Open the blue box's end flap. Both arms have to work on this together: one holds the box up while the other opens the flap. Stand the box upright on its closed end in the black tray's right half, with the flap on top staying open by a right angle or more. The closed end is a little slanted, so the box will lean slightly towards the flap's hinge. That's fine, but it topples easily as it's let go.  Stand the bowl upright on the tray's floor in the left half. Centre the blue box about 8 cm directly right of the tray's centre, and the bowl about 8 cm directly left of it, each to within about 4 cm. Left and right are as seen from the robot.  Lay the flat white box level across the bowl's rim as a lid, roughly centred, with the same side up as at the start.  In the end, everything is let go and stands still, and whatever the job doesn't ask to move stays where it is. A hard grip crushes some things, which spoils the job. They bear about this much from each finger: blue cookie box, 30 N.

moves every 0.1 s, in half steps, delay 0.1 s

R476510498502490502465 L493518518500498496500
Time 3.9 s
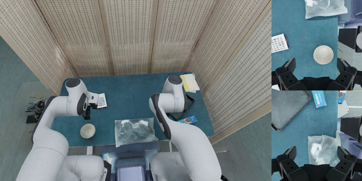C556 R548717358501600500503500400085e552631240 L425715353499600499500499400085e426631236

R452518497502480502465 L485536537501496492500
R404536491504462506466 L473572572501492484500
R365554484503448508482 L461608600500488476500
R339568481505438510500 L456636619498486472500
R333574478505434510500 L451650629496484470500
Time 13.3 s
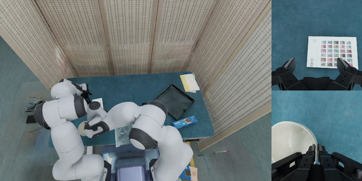C556 R416768345475597493594526524006e513639305 L403774413543590512526500403085e416643323

hold
R522486508500502500494
R543472515500506500494
R590448532502512500494
R637424546502518500494
R671424548504520498494
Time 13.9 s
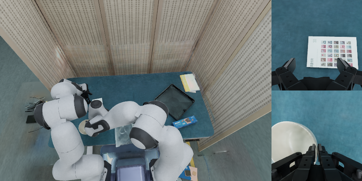C556 R419766348474596493594527519006e516638304 L403774413543590512526500403085e416643323

R689430543504520496494
R696450536502520496494
R696468532502520496494
R696480534502522496494
R696486538502524496494
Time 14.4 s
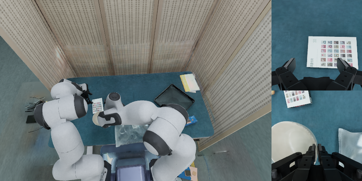C556 R447758360473596498596527504006e530629297 L403774413543590512526500403085e416643323

R694486540502524496494
R690484539502524498494
R688484537502524498494
R686484535502524500494
R682484535502524500494
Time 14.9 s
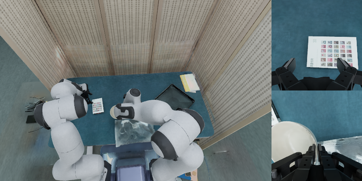C556 R480759372474597503596526488006e539626292 L403774413543590512526500403085e416643323

R680484533500522500494
R676484532500522500494
R674484532500522500494
R672484532500524500494
R670486530500524500494
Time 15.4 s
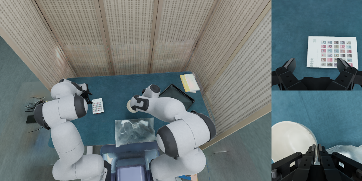C556 R512758383475597508592526471006e546625290 L403774413543590512526500403085e416643323

R668486532498522500494
R666484536498520500494
R665486542498520500494
R665492546498520500494
R659506547496520498494
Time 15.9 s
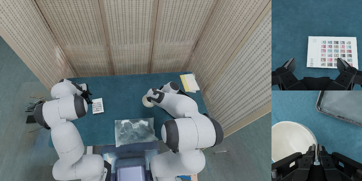C556 R543756392476596514585527455006e551625292 L403774413543590512526500403085e416643323

R653518547496518498494
R655542551494518498494
R661560555494520500494
R635580548494518500494
R609594540494512502494
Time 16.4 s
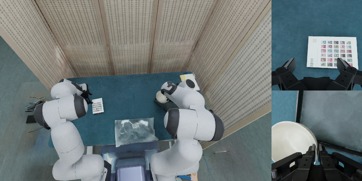C556 R572759401479596518577527442006e555628302 L403774413543590512526500403085e416643323

R564602527496506502494
R531604516
R511586511
R504566506
R504542506
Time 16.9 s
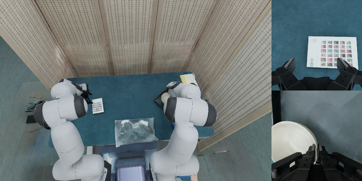C556 R583776404479597516574526438006e558637319 L403774413543590512526500403085e416643323

R506526504
R508516505
R508514501
R508514501
R508514501
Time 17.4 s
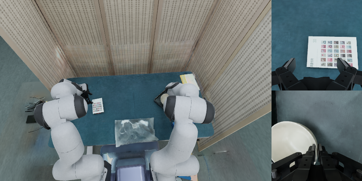C556 R582780405479596516574527438006e558639322 L403774413543590512526500403085e416643323

R508514501
R508514501
R508514501
R508514499
R508514499
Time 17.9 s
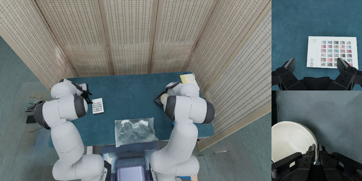C556 R582780405479596517574527438006e559639322 L403774413543590512526500403085e416643323

R508514499
R508514499500498496529 L488502473500502500500
R506514498500498496529 L478504446
R512492495498498498529 L467504422500504500500
R515468491498498498517 L465498405
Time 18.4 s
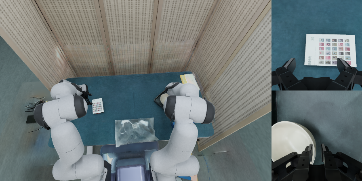C556 R583781405479596517574527438024e559639322 L401776410543590510525499403085e416643323

R519440487500498498505 L475490428
R521420483 L487482455
R489410479496502502540 L497480482
R458408477494506504540 L502484496
R401400477490512505540 L502488500
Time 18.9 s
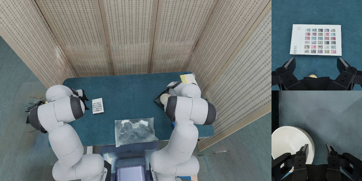C556 R586776407481597517575526439043e558637320 L397776399543590509525498403085e414640319

R355398474488516505536 L502490500
R330412470485518507523 L504492498
R324428468485518507510 L504492498
R328452464486518505500 L504494498
R334470462484518505500
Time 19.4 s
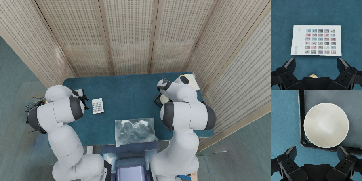C556 R560763409478597514568525431085e552632311 L397775399543590511524500403085e415639318

R336480464482518503500
R334484468482520503500
R334482472482520503500 L496504500
R335482478484520503500 L498504502
R337484487484520503500
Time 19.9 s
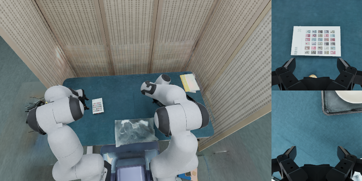C556 R526761407475597508558521422085e545631309 L397775399543590511525500403085e414638317

R338488491482520503500
R340494497482520501500
R340500501482520501500
R337502503482520499500
R337504505482520499500
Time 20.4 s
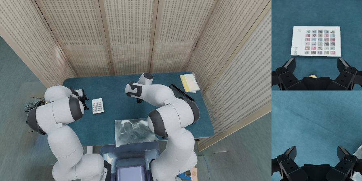C556 R493759405471596503547517413085e537633311 L398775399543590511524500403085e414638317

R337502507482520499500
R337500509482520499500
R345506509482520499500
R351510512484518499500
R353532512484518497500
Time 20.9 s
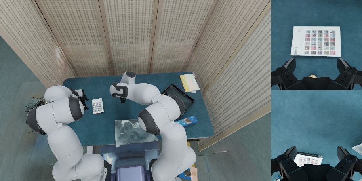C556 R460760405468595497536509407085e527640318 L398775399543590511524500403085e414638317

R353552512486518497500
R361580512486516497500
R367600515488516497500
R411578516492512495500
R451546519496508496500
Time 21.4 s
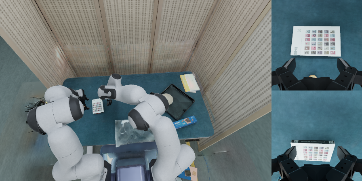C556 R433772405465593492526501404085e515653327 L398775399543590511524500403085e414639317

R483510519500504496500
R499484518
R505472512502502496500
R507474509502502494500
R510480503500502494500
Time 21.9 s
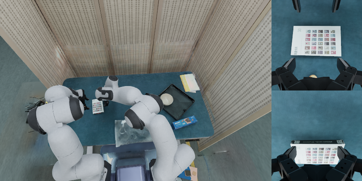C556 R428778407464593492524500403085e510661330 L397775399543590511524500403085e414639317

R512486495498500494500
R511490491
R509494491
R505498492
R503502492
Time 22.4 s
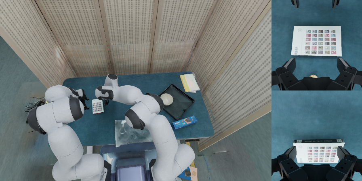C556 R429775408466594491524500403085e511660330 L397775400543590511524500403085e414639318

R502504494
R502504494
hold
hold
hold
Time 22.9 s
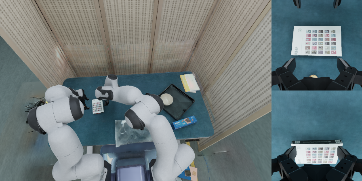C556 R429776407467594491524499403085e511660330 L397775400543590511524500403085e414639318

hold
hold
hold
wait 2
R496522502 L498520496
R494542500 L496540496
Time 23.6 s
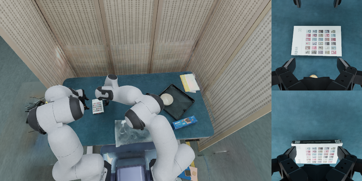C556 R429776407467594491524499403085e511660329 L397775400543590511524500403085e414639318

R492560499 L496558496
R490568501 L494564498
R486566505 L494558502
R483560507 L497548508
R479552509 L501536514
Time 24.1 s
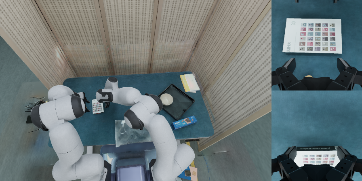C556 R431783406469595492523499403085e510662330 L397784397543590509524498403085e414643322

R477542510 L503528516
R475534512502498506500 L503520516
R473532514502496506500 L503518514
R471532514500496506500 L503518512
R473530512500496506500 L501516512
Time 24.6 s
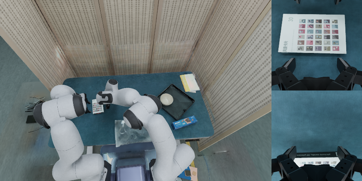C556 R431788405469595492523499403085e508664331 L398789398543590508524498403085e413645325

R475530514500496506500 L501516510
R477530514500496506500 L499516510
R477526514502496506500 L497510512
R477524514502496506500 L497506512
R477520514502496506500 L497504512
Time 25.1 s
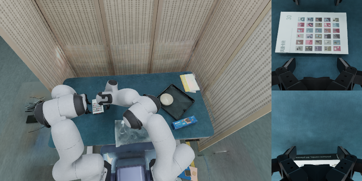C556 R430790405469595492523499403085e508666332 L398791397543590508524498403085e413647327

R479518513500496506500 L499502512
R479516515500496506500 L499502510
R479516515500496506500 L499502508
R481516513500496506500 L500502504
R485512511
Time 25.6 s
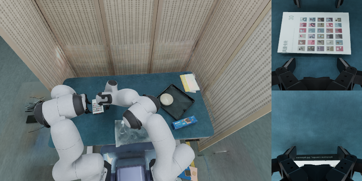C556 R429791405469595492524500403085e507667332 L398792399543590510524500403085e412647327

R491506507
R498498506
hold
hold
R500500496
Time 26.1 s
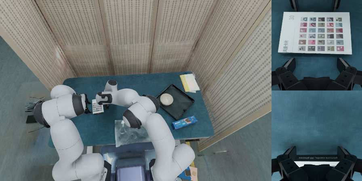C556 R427792407467594492525500403085e507670334 L398792399543590511524500403085e412647327

R502500496
R502500496
R502500496
R502500496
R502500496
R502500496
R502500496
R502500496
R502500496
R502500496
R502500496
R502500496
R496500494 L506498502
R490502493 L512496503
R483500491 L518496505
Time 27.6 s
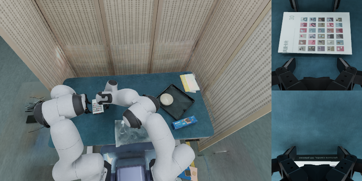C556 R427792407467594492524500403085e507670334 L398792399543590511524500403085e412647327

R475500490 L524496506
R469500488 L528496506
R465498489 L526496506
R464498493 L526496504
R464498495 L526496502
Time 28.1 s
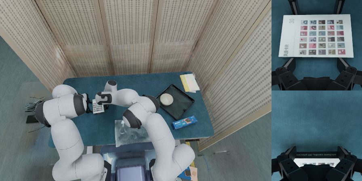C556 R426792406466594491525500403085e507670334 L400792400542590511523501403085e413647327

R458498493 L532496502
R454498493 L538496505
R451498491 L542496505
R451498491 L542496503
R453498491 L544494503
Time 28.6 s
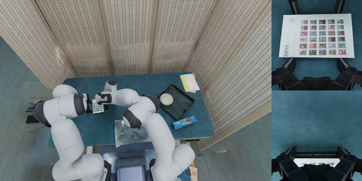C556 R425792406466594490525499403085e507670334 L400792400541590511523502403085e413647327

R453498491 L544494503496498496500
R453498491 L544494503496498496500
R453498491 L544494503496498496500
R453498491 L544494503496498496500
R455498491 L544494501496498494500
R455498491 L544494501496498494500
R455492491 L544490501496498494500
R455486491 L544484501496498494500
R455472491 L544472501496498494500
R455458491 L544458501496498494500
R455440491 L544440501496498494500
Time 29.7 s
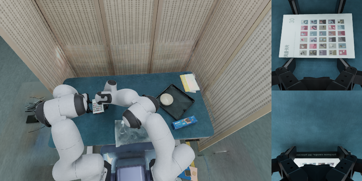C556 R425792406466594490526499403085e507670334 L400792401540591512523502403085e414647327

R455424489 L544422501496498494500
R457410485 L546408497496500494500
R459402481 L549400493494500494500
R462420475 L551418488495500492500
R464440473 L551438486493500491500
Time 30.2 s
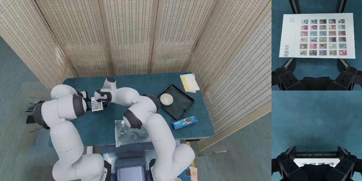C556 R424784408466593491526500403085e508667333 L399784403539591513525504403085e414644324

R464460471 L553458482493502491500
R466474470500504496500 L553470482491502491500
R466478470500504496500 L555474482491502491500
R466476472502504496500 L555474484491502491500
R466474474502504496500 L553474486493502491500
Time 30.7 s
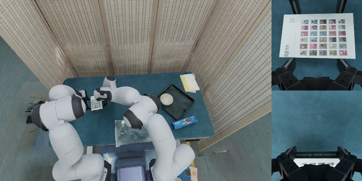C556 R424781408466593490526499404085e508665332 L399781403539591514525504403085e415641321

R466474474502504496500 L553472486493502491500
R464474473502504496500 L553472486493502491500
R482452477502504496500 L571452487493502491500
R500430478 L587430488493502491500
R524416478 L613416490493502491500
R544408477 L633408489493502491500
R530422472 L619422484493502491500
R526432470 L614432480493500491500
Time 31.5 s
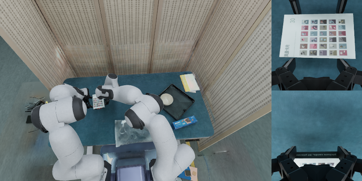C556 R431775410467594491525500403085e511660330 L406775405539591514525504403085e417639318

R528438468 L618438478493500491500
R536440470 L626438479490500493500
R538440473 L628440481492500493500
R548440475 L637440484492500493500
R554442476 L641444484494500496500
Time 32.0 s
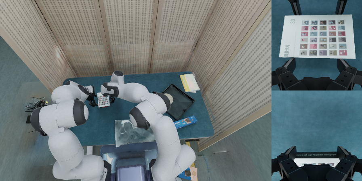C556 R444769410468594491525499403085e518652328 L418768405541590513524503403085e421635313

R544446473 L633452483494498496500
R548452473 L635460483494498498500
R548458473 L635466483494498498500
R540462473 L628472483494500498500
R544466473 L631476485494500498500
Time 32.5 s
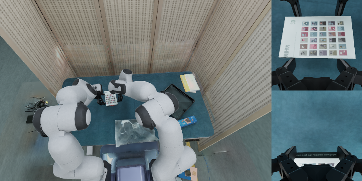C556 R460766411469595491526500403085e525646325 L435764406541590512525502403085e426633310

R548468475 L635480485
R542468477 L629482487
R546468477 L633486489
R550468479 L635488489496498496500
R543466481 L629492491496498496500
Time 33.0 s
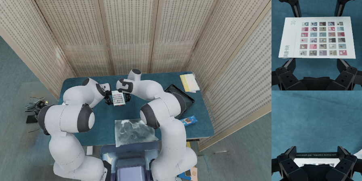C556 R476766411469595491526499403085e531643324 L452764406540591512524502403085e430633309

R547466481500500506500 L633494493496496494500
R549466483 L637498496496496494500
R543466485 L631500497496498496500
R547468487 L634500501
R551466490 L636500504496500496500
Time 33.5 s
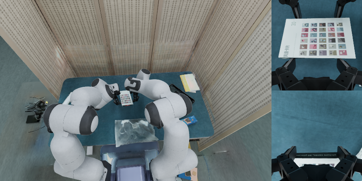C556 R493766411469594490527499404085e537640323 L468763406540591513525502403085e434633309

R545466491 L630498505496500496500
R549466491 L634498507496500496500
R551468492 L636498508
R545468491 L630498507
R549468491 L632498507
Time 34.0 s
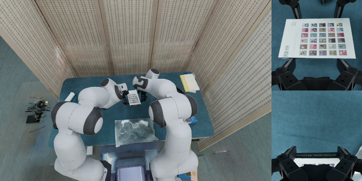C556 R509767412469594490527499404085e542639322 L485764406541590513526502403085e439635311

R549470491 L634498507
R543470493 L628498509
R547470493 L630498509
R549472493 L634498509
R543472493 L628498509
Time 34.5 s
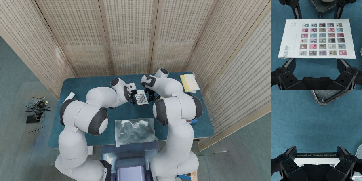C556 R526767413468594491527499404085e546639322 L501764407541590512526501403085e445638314

R547474493 L632498511
R550478496 L634498511
R544478495 L628496511
R546482497 L631496513498498498500
R548484499 L633496515
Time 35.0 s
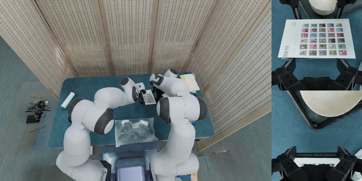C556 R543767413468594492526501403085e551639322 L518764408542590511525500403085e451642317

R542486501498498502500 L627496517
R544488503 L629496519
R548490505 L631496521
R540492505494498502500 L625496521
R546494505494498502500 L629494521
